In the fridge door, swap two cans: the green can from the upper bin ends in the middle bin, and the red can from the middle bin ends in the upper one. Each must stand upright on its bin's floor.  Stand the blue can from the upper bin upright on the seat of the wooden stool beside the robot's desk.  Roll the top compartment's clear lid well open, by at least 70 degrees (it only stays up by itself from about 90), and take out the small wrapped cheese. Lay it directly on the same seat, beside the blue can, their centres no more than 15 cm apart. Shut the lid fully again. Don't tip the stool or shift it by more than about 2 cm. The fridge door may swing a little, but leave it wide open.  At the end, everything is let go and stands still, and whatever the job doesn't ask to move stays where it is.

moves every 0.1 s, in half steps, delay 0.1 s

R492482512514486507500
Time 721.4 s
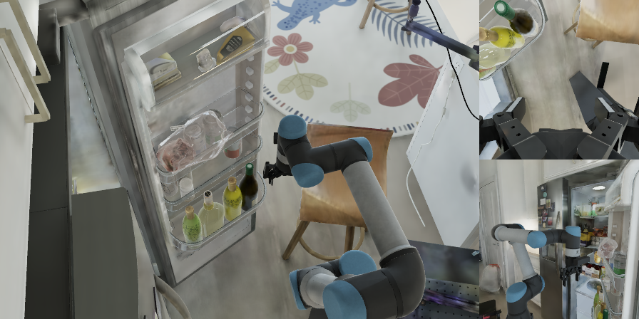C557 R538887480502600499600498498085

R484464523530474516500
R474444538548456525500
R465428547563444530500
R461418554570436534500
R457412557576432537500
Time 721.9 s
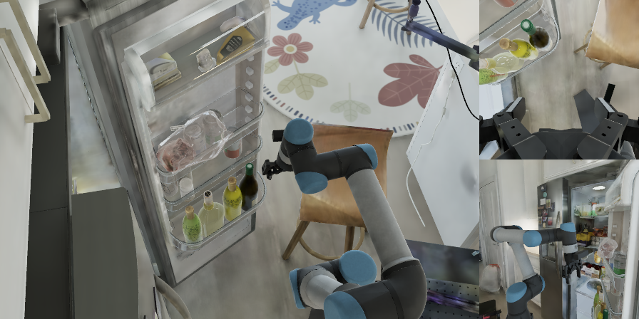C557 R535881485491598516599507514085

R456408559579430539500
R455406558580430537500
R455406556580430537500
R456406554580432537500
R461414550573438533500
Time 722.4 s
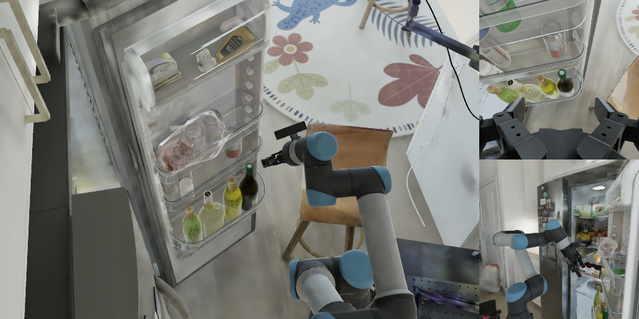C557 R528867494461581544585513552085

R465422545568442530500
R473436535554452526500
R478448529545462521500
R485466520531474514500
R492480512520484510500
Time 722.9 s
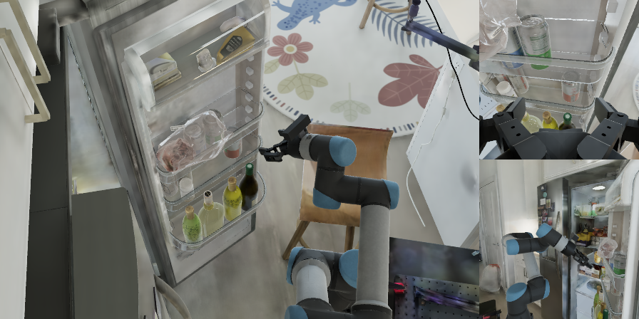C557 R523855500436557552565503576085

R495492506511492505500
R496500503504496502500
hold
R500504500
R500506500
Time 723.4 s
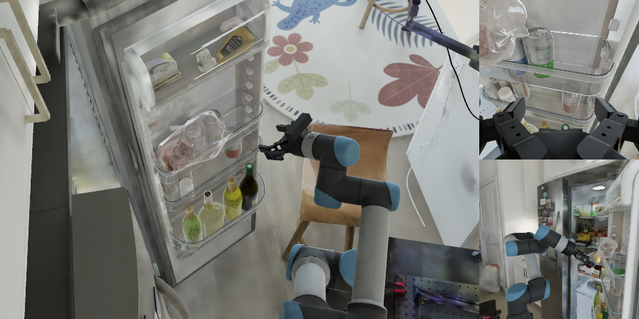C557 R522853501432551552561500579085

R500504500
R500504500
hold
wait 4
R484496510503490504491
R469492520503478508491
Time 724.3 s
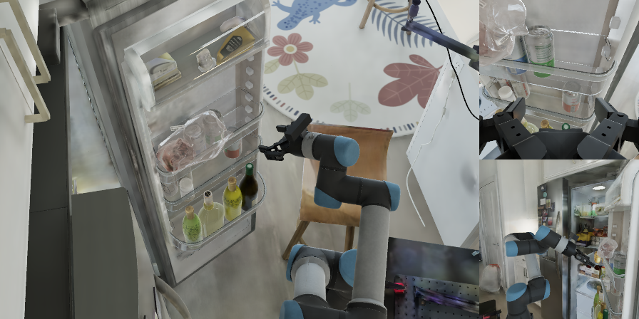C557 R522854501432552552561500579085

R441484537504460513491
R419478553507442517490
R402472564510432521500
R391470572510424523500
R395470569510428523500
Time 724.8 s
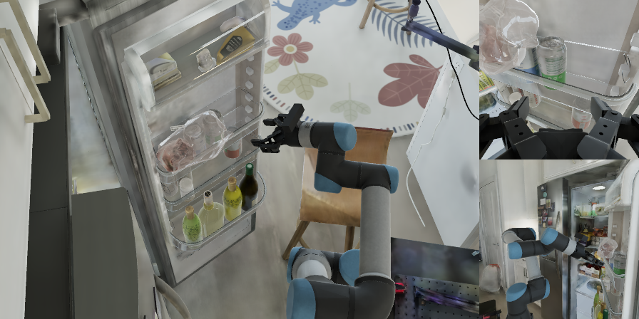C557 R513852507419546536542502591076

R402472564509432522500
R419476553509444518500
R434480545508454515500
R455484531505470512500
R472488519504482506500
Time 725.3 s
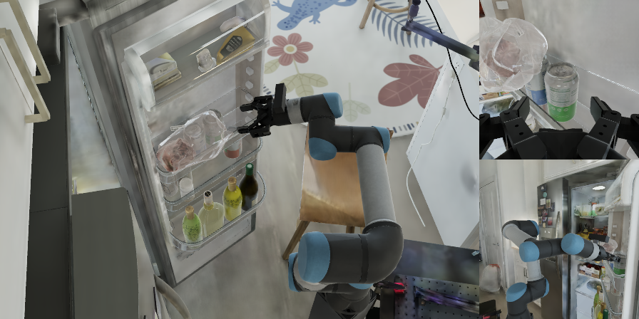C557 R499849516407537509510501599075

R486490511503490504500
R493492505
R496494503
R499494502
R499494502
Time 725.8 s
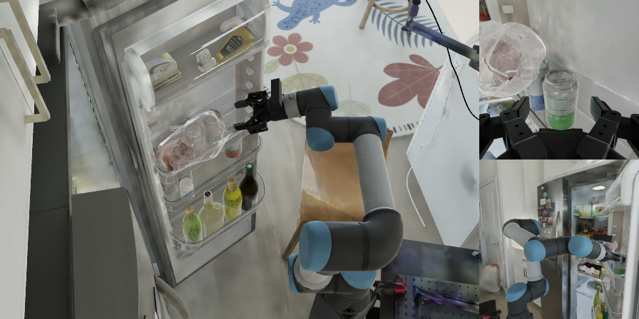C557 R496848517406535503504501600075

R499496502
hold
hold
hold
hold
R482512500
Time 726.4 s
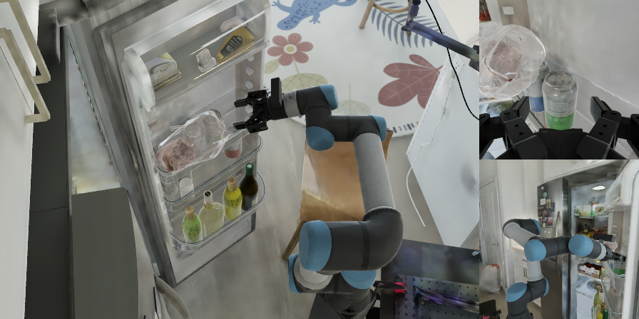C557 R496848518406534503504500600075

R462522500
R441534501
R425544502
R428542501
R432538501
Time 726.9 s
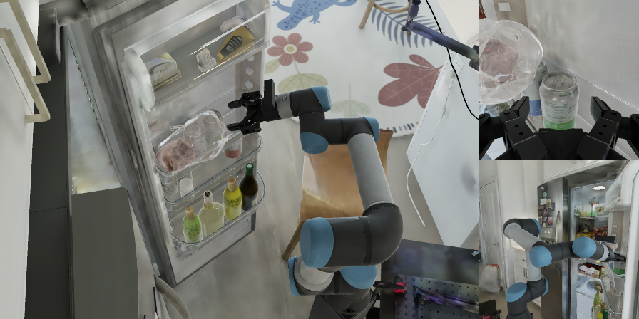C557 R490850518406534503504500600075

R441532501
R446528499
R451526499
R454524501
R466520500
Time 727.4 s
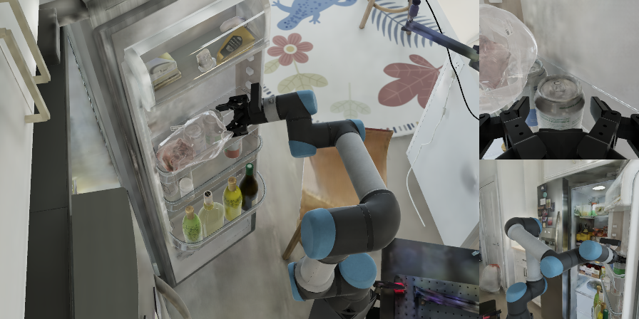C557 R481854518406534503504500600075

R478516500
R487510500500500500460
R494508499500500500460
R498506499498500499460
R500506500
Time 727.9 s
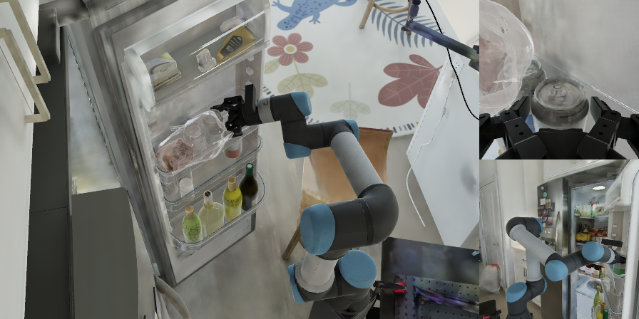C557 R478856519406534503504499600069

R500506500498500499460
R500506500498500499460
R500506500498500499460
R500506500
R500506500
R500506500
R500506500
R500506500
R500506500
R500506500
R500506500
R506490501498502499490
R513476505498504499490
R529458517498520499490
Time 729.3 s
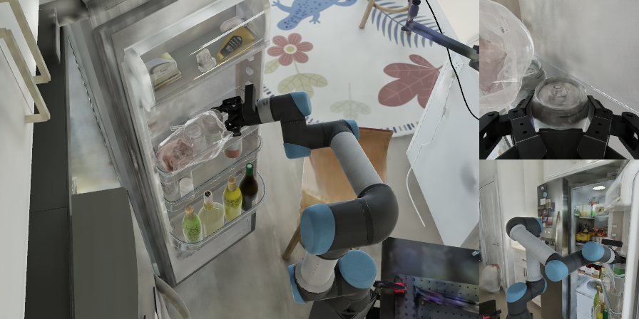C557 R478856518406534503504500600062

R547438531500534500490
R555410537500548500490
R561388538502558501490
R560376528502560501490
R557370520502560501490
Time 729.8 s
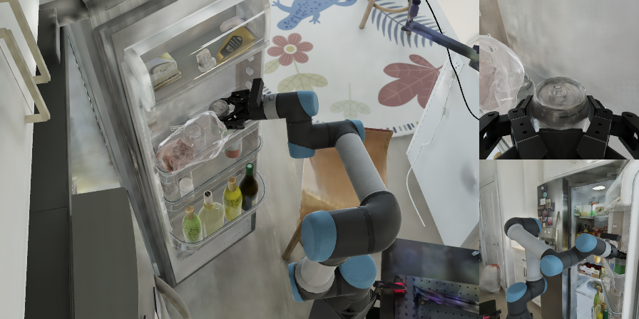C557 R484847523408535519521501598062

R559386499502556501490
R561406482502552501490
R574436448504552502490
R586460421504552502490
R597482399502552501490
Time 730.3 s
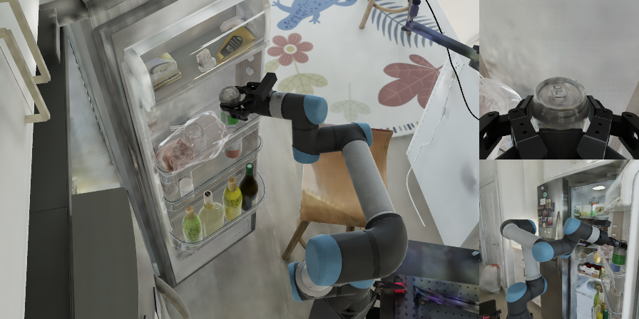C557 R492832522418535545548501588062

R605494388502552501490
R595500398502546501490
R581502413502538501490
R556502439502526501490
R535502462500516500490
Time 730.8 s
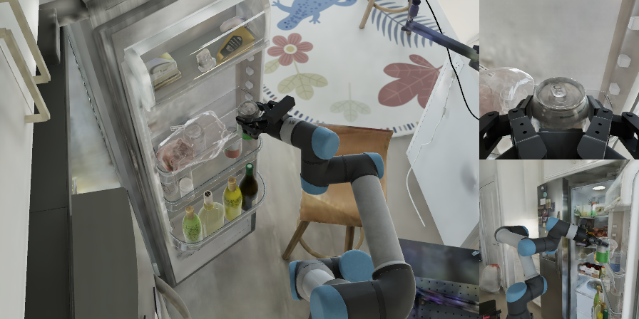C557 R506831507431534564568500573062

R520500479500510500490
R510500489
R507500495
R504500497
hold
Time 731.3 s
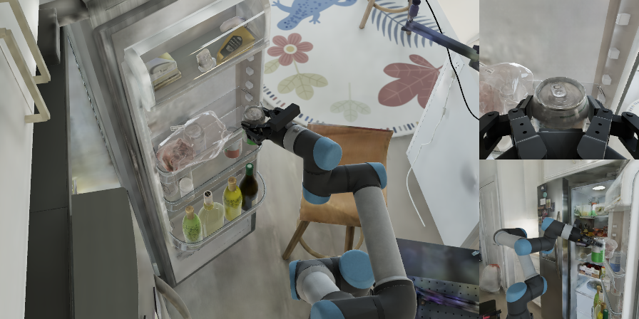C557 R509831504435534568572500569062

hold
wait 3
R497522501502502501490
R497544501504506505490
R493584501510512507490
R491616500512516511490
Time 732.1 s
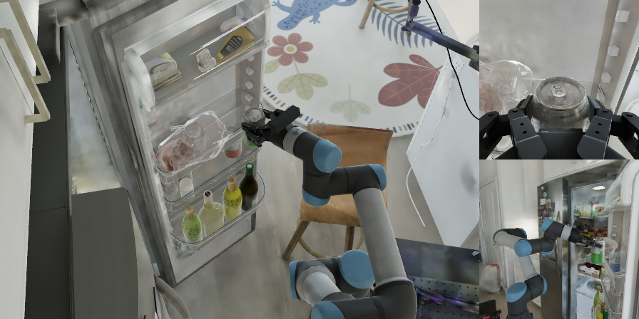C557 R510833504436533569573500568062

R484630496519516516490
R480636490524514519490
R477626484528510524490
R473614477532508525490
R473600475533504528490
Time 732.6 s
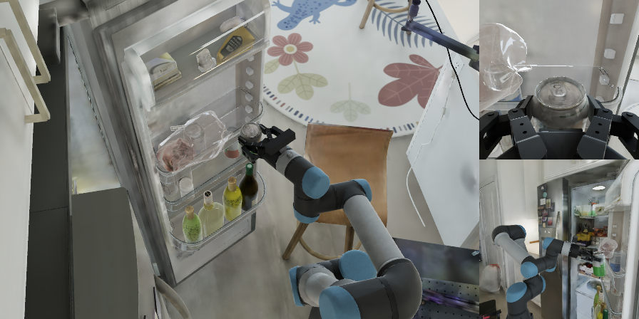C557 R507852504439521576578500563062

R472590472533502528490
R471580469535502529490
R472576467536500530490
R471570465540500532490
R469568464542500533490
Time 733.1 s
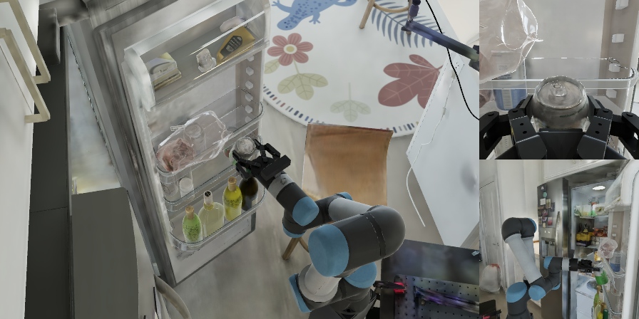C557 R503865501439499579579500561062

R467564458548500538490
R465564455555500542490
R459564452564500551490
R458566451571500555490
R459566470566498552490
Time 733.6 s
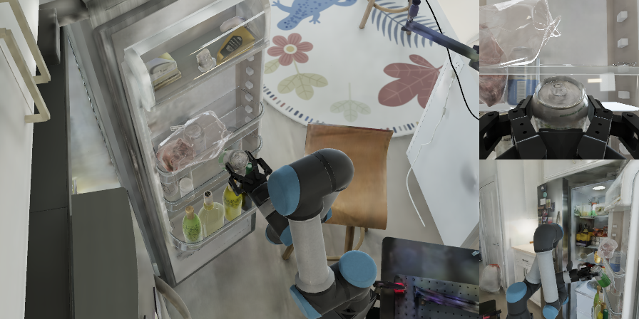C557 R497874496443466575579500561062

R461564489560498549490
R461560511544498536490
R460554529530500525490
R458548542514500512490
R456544550504500502490
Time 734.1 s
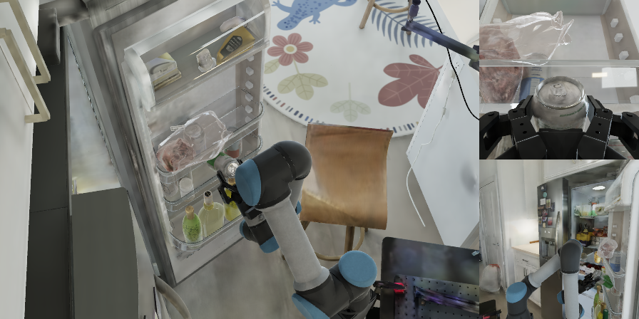C557 R491883495453436560579500561062

R454540555490500493490
R453540557480500485490
R453536557466500474490
R454532555455500465490
R458526550445500458490
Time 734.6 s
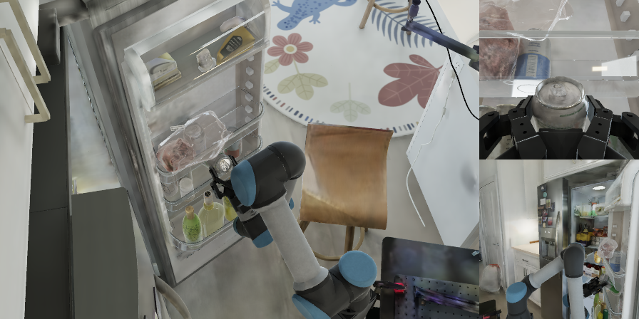C557 R484889503450441564579500561062

R464522544441500454490
R466520539437500452490
R470518536436500449490
R471522535434500448490
R472524533434500448490
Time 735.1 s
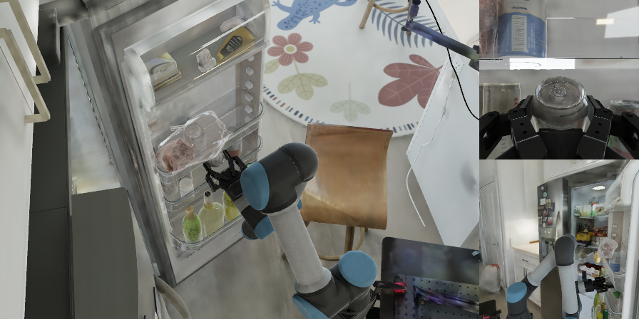C557 R479892511441477577579500561062

R473528531436498449490
R474532529437498452490
R476534524445498458490
R481534519453500465490
R486532513466500474490
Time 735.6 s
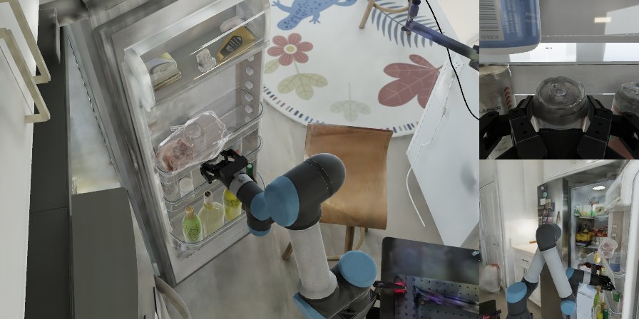C557 R474897516440519578579500561062

R491528509478500482490
R495518506488500489490
R496510503494500495490
R496502503497500496514
R497502501498500499513
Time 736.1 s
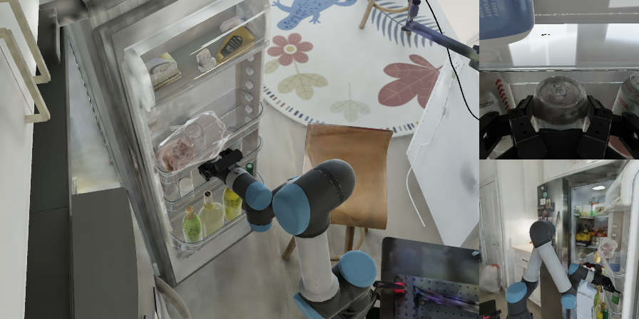C557 R473901518442533575579500561062

R497502501498500499513
R497502501498500499513
R497500501498500499511
hold
hold
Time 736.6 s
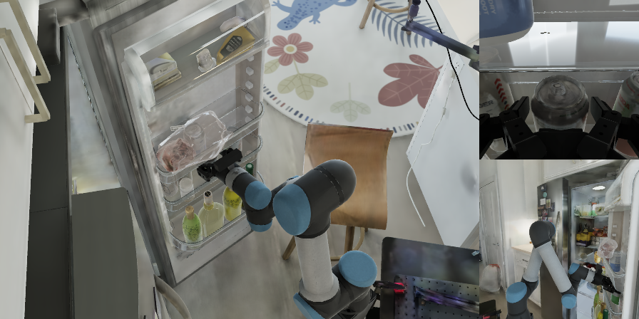C557 R473901518443535574579500561076

hold
hold
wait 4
R513494484
R525486468
R542478450
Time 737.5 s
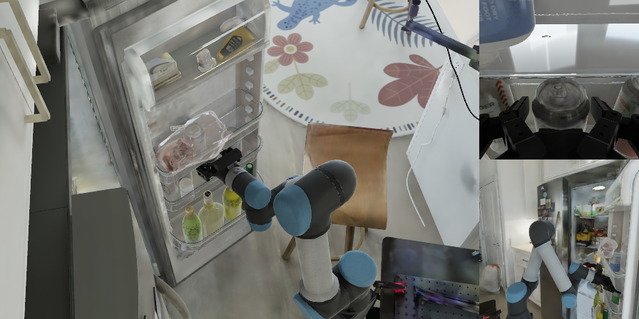C557 R473900517443535574579500561076

R555474436
R578470428
R597468422
R614462424501496498500
R626456425501494498500
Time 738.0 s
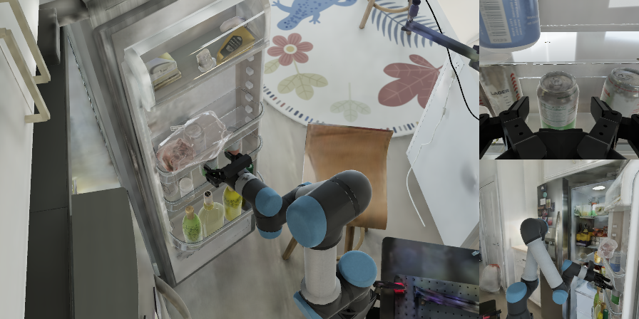C557 R482896508442534574579500561076

R622440442499484497500
R617424457497474496500
R597408478496464495500
R581396495496456495500
R567392505496452495500
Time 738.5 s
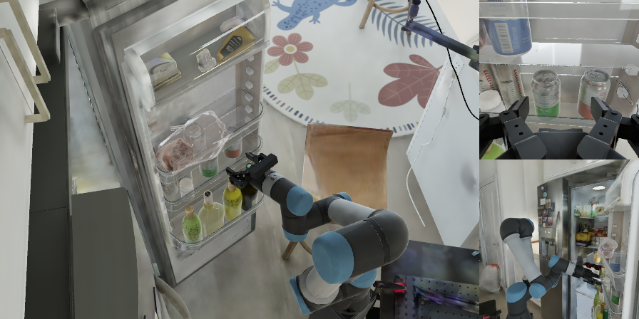C557 R500885501436535568573499569076

R556390513496450495500
R547390518496452498500
R542392519496452498500
R531396523496452498500
R522400527497450496500
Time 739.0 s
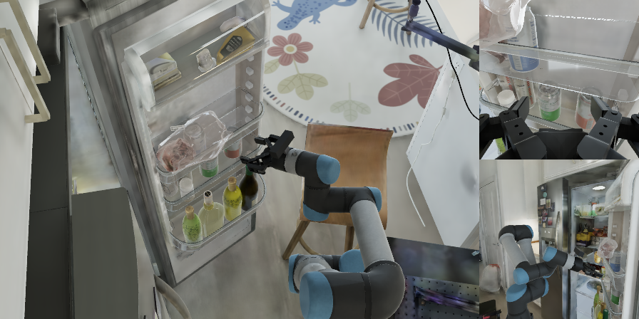C557 R508870503422539549553499585076

R503404533497446496500
R489408539498440495500
R467418546496436494500
R452426550496434494500
R448440545496440494500
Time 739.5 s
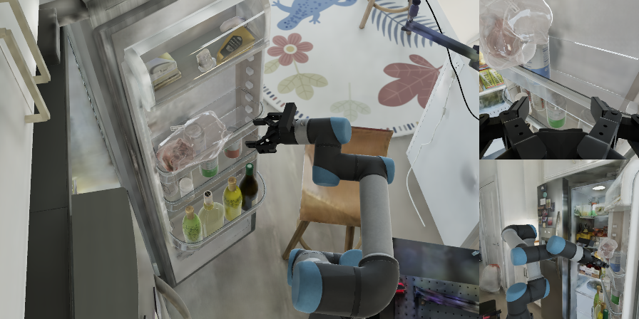C557 R508855508413543524526499597076

R448454541498448495500
R460470529497464496500
R475484518499478497500
R486494511498488499500
R493498505500494500500
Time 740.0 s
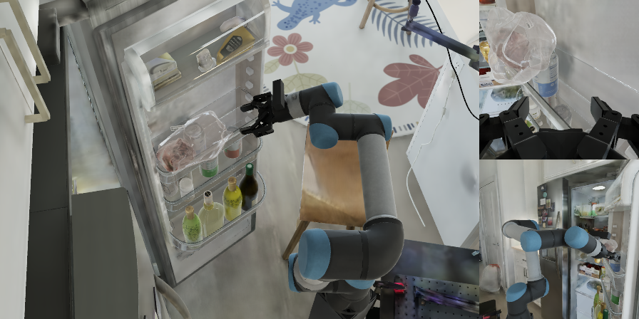C557 R501848514411545502502500600076

R496502503
hold
hold
hold
hold
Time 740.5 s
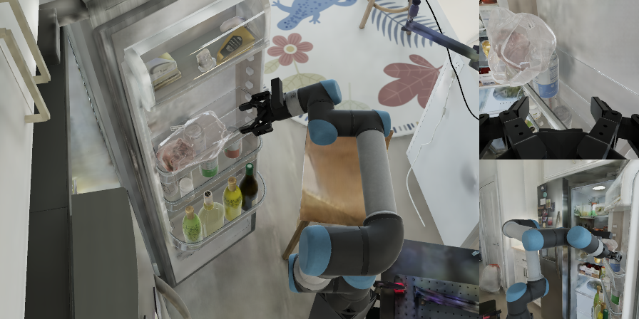C557 R500848514411545500500500600076

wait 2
R479498493499496493500
R455498486500492487500
R422498476501488476500
R398496467501484467500
R378496462503482463500
R367498461503480459500
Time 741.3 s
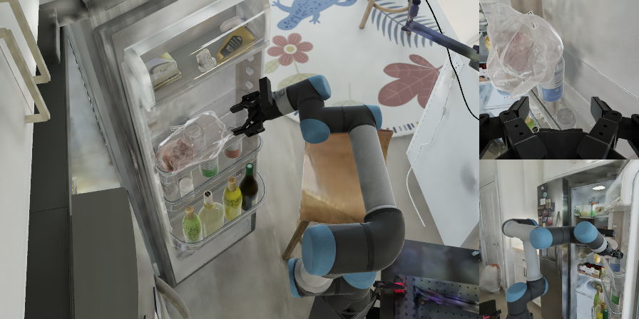C557 R492848512415553496496500600076

R374508464504482466500
R382518471503486472500
R403526479502492483500
R421530484503496490500
R438532490
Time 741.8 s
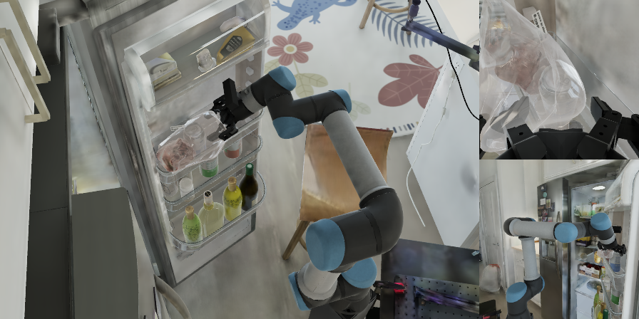C557 R475850507425566490487501599076

R447532493
R456534493
R462534496
R472528497
R481520497
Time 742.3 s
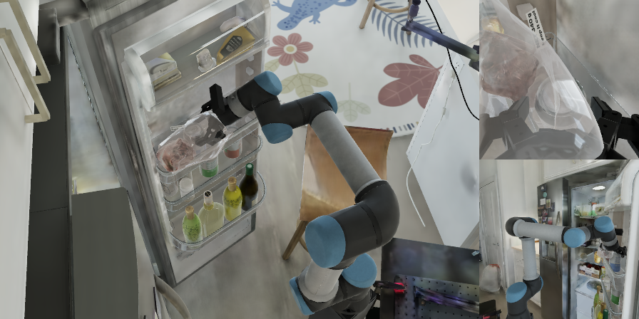C557 R466855505426567490487500599076

R489514499498500499460
R496508500498500499460
R498506499498500499460
hold
R500502500500500500460
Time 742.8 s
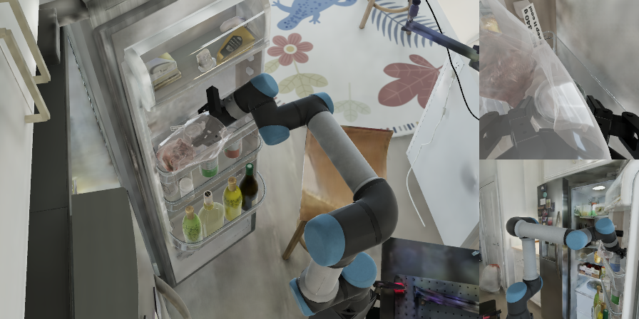C557 R465856505426567490486500599063

R500502500500500500460
R504490505500502500460
R512478508
R530476525500510500490
R546474542500518500490
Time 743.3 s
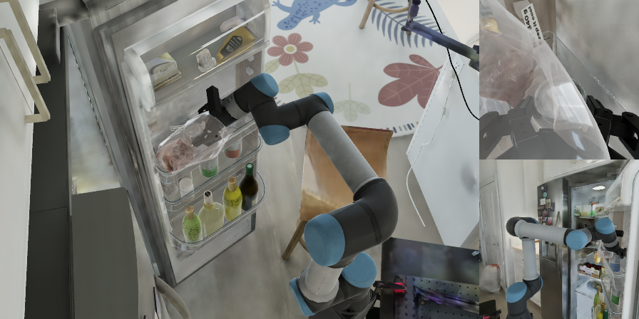C557 R465856505426567490487501599063

R566474559502530501490
R581476573502540501490
R590476582502560501490
R595476587502578501490
R593464582502592501490
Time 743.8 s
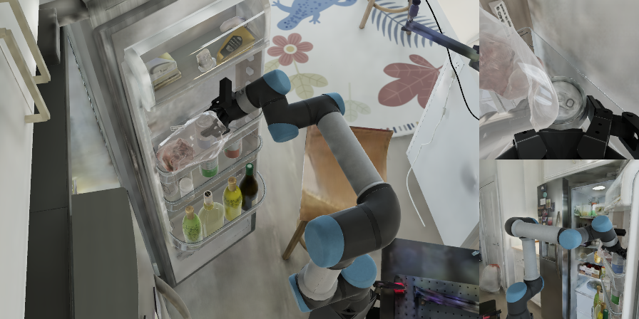C557 R474854514426567502504501600063

R589452575502600501490
R580420559504594502490
R574392545504588502490
R569380529504576502490
R565376513504566502490
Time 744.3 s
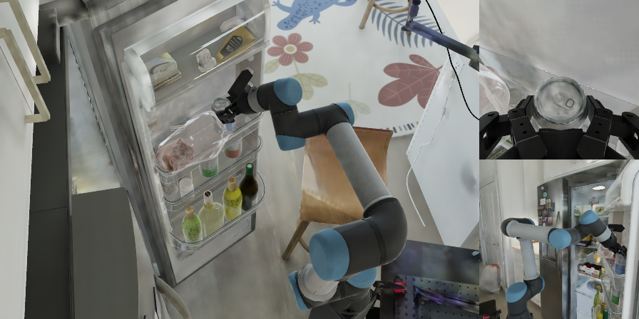C557 R487846525436568536549501587063

R575394494504556502490
R585416479504548502490
R611442454504546502490
R637464435504544502490
R649478424502544501490
